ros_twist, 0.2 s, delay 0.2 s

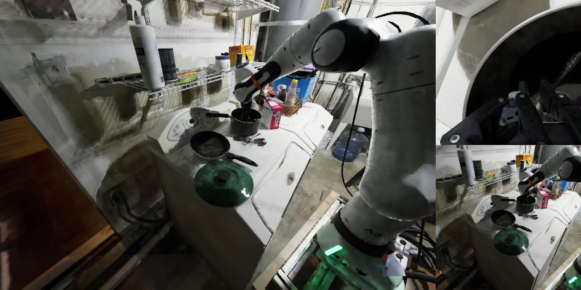R 664 -214 53, 1 -33 -94, -65 72 -26, 21. Camera 79 477 478, 65 -49 -58, -60 -80 2

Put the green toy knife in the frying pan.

twist: {linear: {x: 0.013, y: 0.016, z: 0.259}, angular: {x: 0.07, y: -0.01, z: 0.06}}
gripper: {position: 0.022}
